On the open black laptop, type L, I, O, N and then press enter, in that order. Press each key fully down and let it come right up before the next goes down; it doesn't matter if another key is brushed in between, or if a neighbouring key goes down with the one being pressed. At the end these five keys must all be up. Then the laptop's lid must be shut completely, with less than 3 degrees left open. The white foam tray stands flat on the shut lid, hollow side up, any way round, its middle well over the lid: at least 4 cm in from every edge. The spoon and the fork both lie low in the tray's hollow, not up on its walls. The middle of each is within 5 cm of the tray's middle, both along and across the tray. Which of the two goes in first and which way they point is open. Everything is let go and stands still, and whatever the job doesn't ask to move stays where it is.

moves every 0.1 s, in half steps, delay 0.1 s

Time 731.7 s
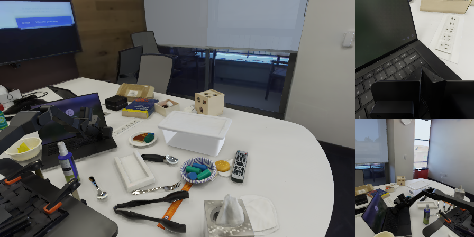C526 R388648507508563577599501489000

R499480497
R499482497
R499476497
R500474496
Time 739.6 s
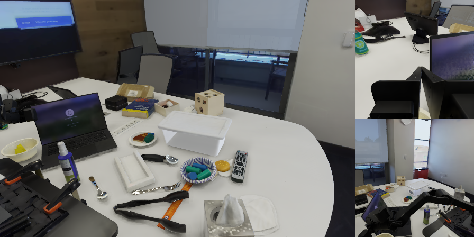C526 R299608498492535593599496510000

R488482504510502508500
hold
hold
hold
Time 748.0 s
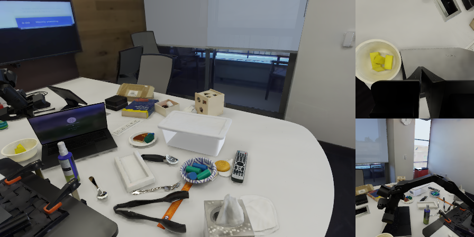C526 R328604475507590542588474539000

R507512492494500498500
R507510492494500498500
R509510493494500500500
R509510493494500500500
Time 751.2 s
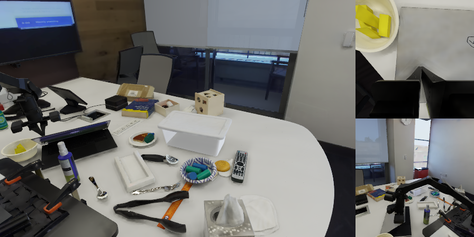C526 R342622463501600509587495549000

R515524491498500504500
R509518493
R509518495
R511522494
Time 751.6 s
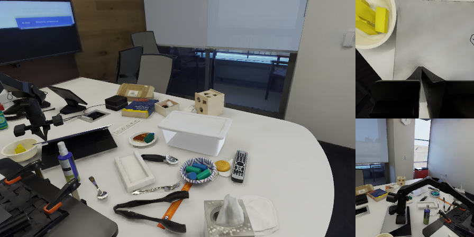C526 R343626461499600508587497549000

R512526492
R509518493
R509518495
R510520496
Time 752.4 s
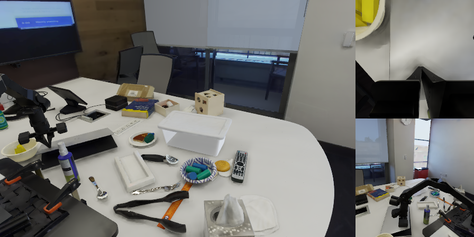C526 R347634459499600508587497549000

R510528497
R508520497
R507520499
R507524499
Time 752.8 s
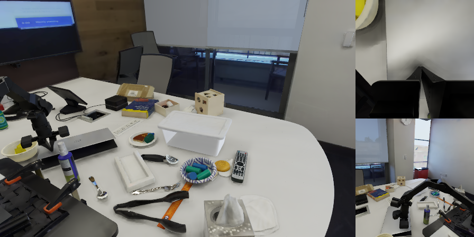C526 R348639458499600508587497549000

R507530499
R504520500
R506518502
R507524503
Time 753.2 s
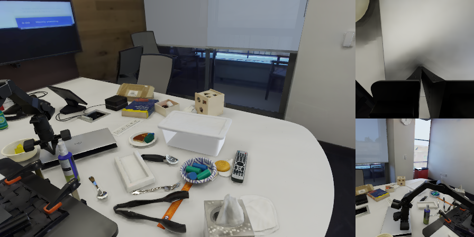C526 R350643458499600508587497549000

R507530503
R504520502
R502510501
R500508500
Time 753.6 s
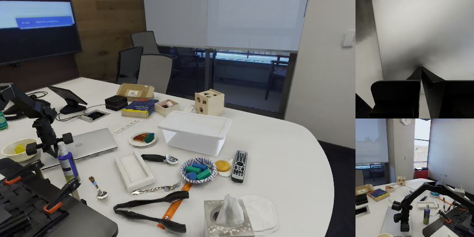C526 R351647458499600508587497549000

R499494502
R500480500
R500480500
R500474500500500500514
R499470502500500500508
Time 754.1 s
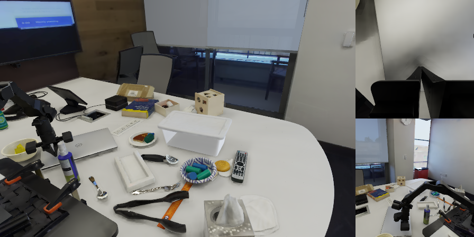C526 R351644458499600508587497549007

R499466502502500501507
R499472502
R500474500500500500512
R500472500500500500506
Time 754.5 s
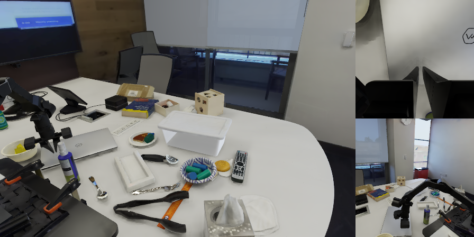C526 R351639458499600508587497549008

R499468502
R497472501
R497472501500500500506
R497470501501500498506
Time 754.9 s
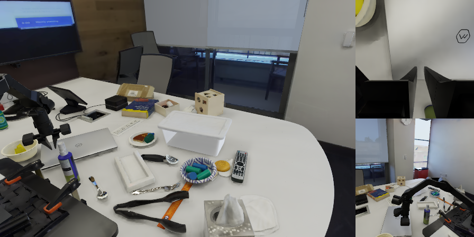C526 R351633458500600508587497549016

R499466502502500501505
R499470502
R498472499500500500507
R497470501500500500507
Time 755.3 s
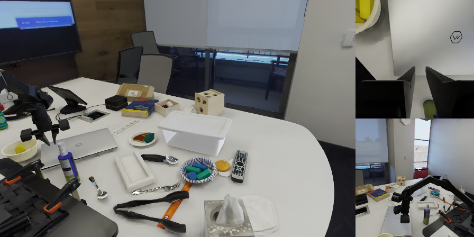C526 R351628458500600508587496549020

R499466502
R497472503
R497472501502500501506
R497468501502500501506
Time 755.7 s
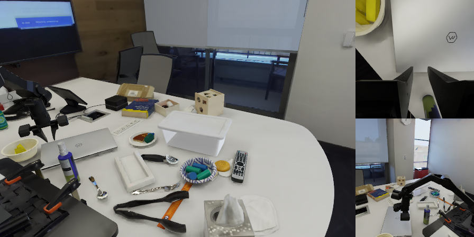C526 R351623458500600508587496549026

R500466500
R500472500
R499472502500500500506
R499470502500500500506
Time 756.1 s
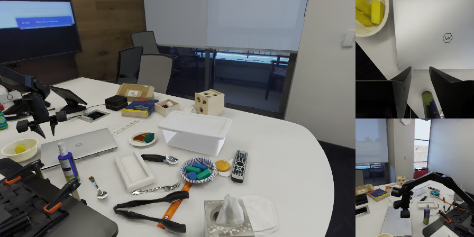C526 R351617458500600508587496549034

R497466501502500501505
R498472499
R500472500500500500507
R499470502500500500507
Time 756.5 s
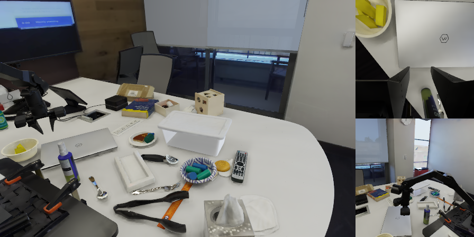C526 R351611458500600508587496549041

R499466502
R497472501
R497472501502500501505
R498468499502500501505
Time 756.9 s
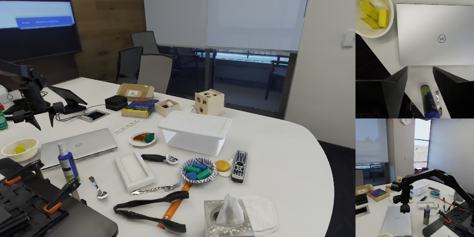C526 R351607458500600508587496549044

R500468500
R499478502
R499492502
R499496502
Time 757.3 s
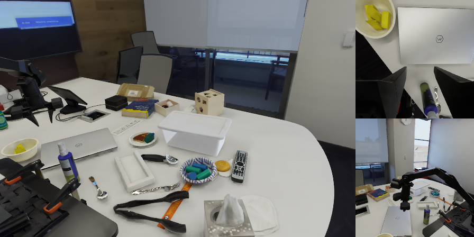C526 R351603458500600508587496549047

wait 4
R512502503500504500500
R546514508502518501500
R599532512502536501500
R647548510502554501500
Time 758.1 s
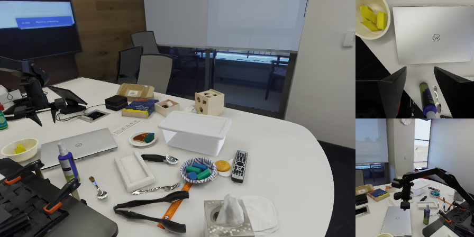C526 R364606459501600510594496534047

R684558499504566502500
R712568478504576502500
R727574452506584502500
R732576424506588502500
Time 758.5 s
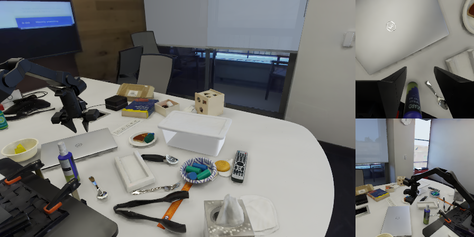C526 R406620453506599511598497480047

R723574398506590502500
R705570378506586500500
R675564366506580500500
R645556367506572500500
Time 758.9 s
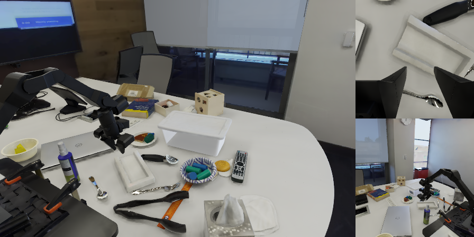C526 R444633428512599510570498429047

R608548378504560500500
R575534405504546500500
R541520441503528499500
R515508478502510501500
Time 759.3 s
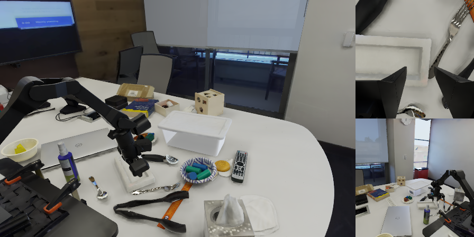C526 R457639412515598508547500412047

R502502496
hold
hold
hold
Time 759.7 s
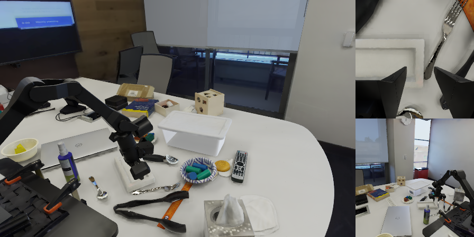C526 R457639412515598508547500412047

R497512501
R497522501
R497528501
R498528499
R497524501
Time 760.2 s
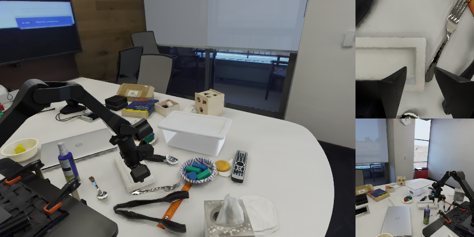C526 R457644412515598508548500412047

R497522501
R500518500
R500516500
R499512502
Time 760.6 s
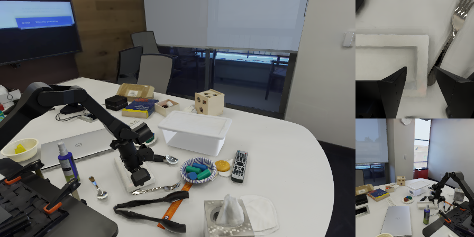C526 R457647412515599508548500412047

R499512502
R500508500500500500460
R502504501500500500460
R500502500500500500473
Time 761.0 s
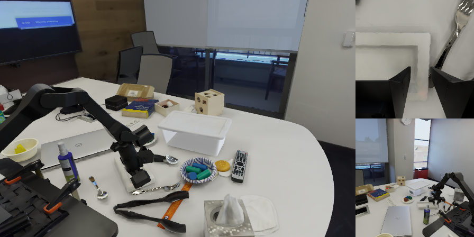C526 R457649412515599508548500412017

R502500501500500500490
R500500500500500500491
R498500499500500500491
hold
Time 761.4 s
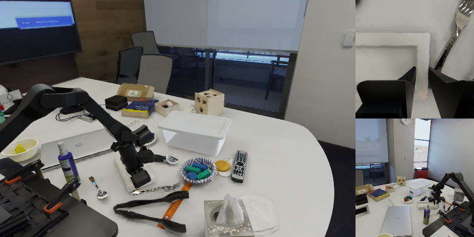C526 R457649412515598508548500412016

hold
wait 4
R500492500
R501482498
R500474500
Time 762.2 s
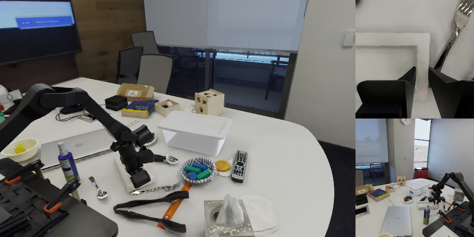C526 R456647412515599508548500412016

R500470500
R500476500
R500476500
R500472500
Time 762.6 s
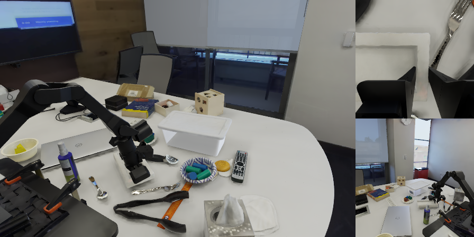C526 R456642412515599508548500412016

R502472501
R500484500
R500496500
hold
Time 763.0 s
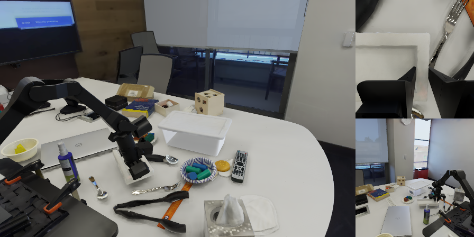C526 R456639412515599508548500412016

hold
R494498515500494500490
R473498550500480500490
R439498596500460500490
R401498632498442499490
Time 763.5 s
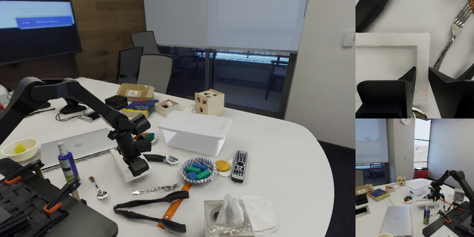C526 R449639424513599511563500422016

R366496655498430499490
R336494660500422500490
R309494651500418500490
R296494631501420498490
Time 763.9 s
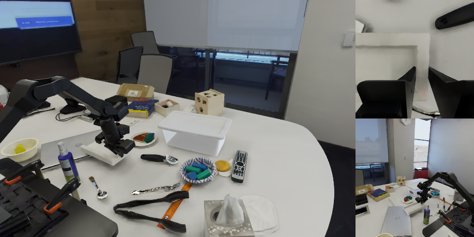C526 R421638452507599515591500460016

R296496603501426498490
R315498574501436498490
R356498547500450500490
R412498525500470500490
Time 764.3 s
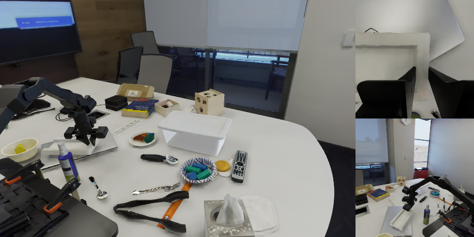C526 R385638468500598517600500504016

R466498510500488500490
R497500503
hold
hold
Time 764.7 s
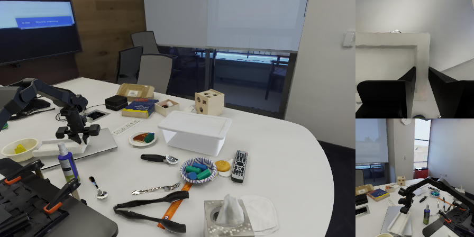C526 R381638469498599517600500509016

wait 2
R499510502
R500524500
R500520500
R498516499
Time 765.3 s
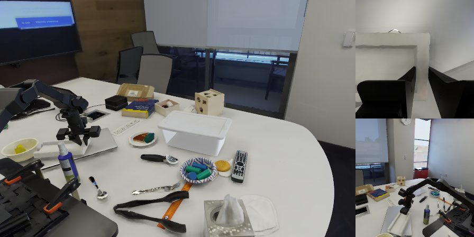C526 R381641469498598517600500510016

R500516500
R502516501
R500514500
R498508499498500499525
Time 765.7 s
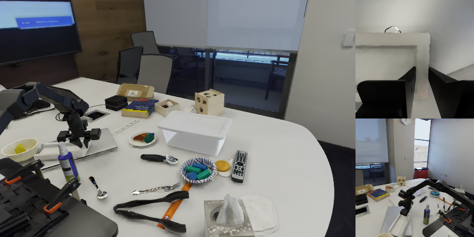C526 R381644469498599517600500510016

R500502500500500500525
R501502498500500500520
hold
hold
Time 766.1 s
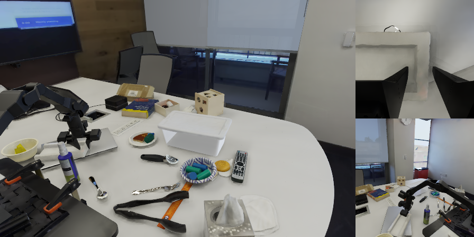C526 R381644469499599517600500510040

hold
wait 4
R498488499
R500476500
R500480500
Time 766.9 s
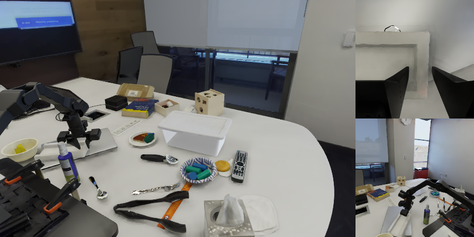C526 R381642469499599517600500510040

R500480500
R500476500
R500480500
R500478500500500500485
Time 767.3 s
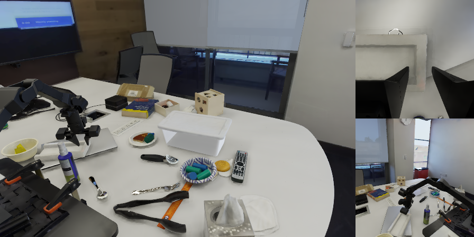C526 R381638469499599517600500510040

R500474500500500500485
R500478500500500500495
R499490502500500500507
hold
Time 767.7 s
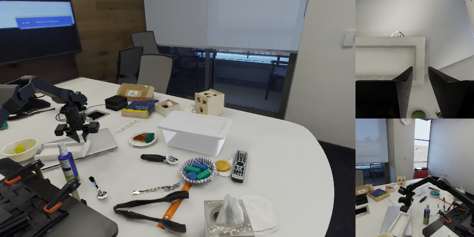C526 R381634469499599517600500510026

hold
hold
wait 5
R518500499500506500500
R562504491497522501500
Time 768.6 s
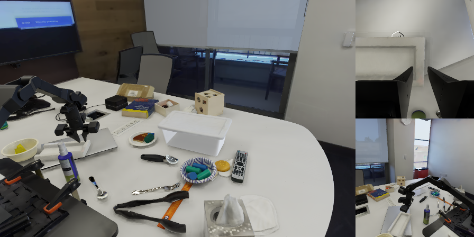C526 R381634469499599517600500509025

R622510476495544502500
R679514454493566506500
R712516429493580508500
R731520400493590508500
